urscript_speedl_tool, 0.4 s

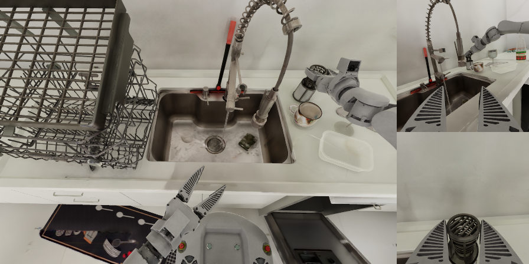R 501 550 622, 11 41 91, 99 -1 -11, 76. L 36 573 165, 63 13 77, 75 16 -64, 79. Camera 931, -1 86 51, 100 1 0

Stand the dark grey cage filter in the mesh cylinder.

speedl(in_tool([-0.060, -0.001, 0.028, 0.00, 0.00, 0.00]), a=5) # right
rq_move(107) # right
speedl(in_tool([0.000, 0.000, 0.000, 0.00, 0.00, 0.00]), a=5) # left
rq_move(85) # left
